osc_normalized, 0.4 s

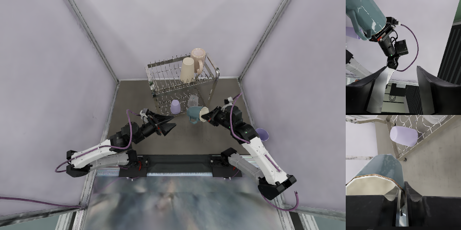R 210 -149 266, 73 48 -48, -9 -63 -77, 7. L 120 35 392, 59 -80 -1, 22 15 96, 53. Camera -167 12 965, 49 3 -87, 0 -100 -3

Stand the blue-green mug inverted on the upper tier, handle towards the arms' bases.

[-0.042, 0.174, 0.191, 0.178, -0.195, 0.124, 1.00, 0.000, 0.000, 0.000, 0.000, 0.000, 0.000, -0.15]
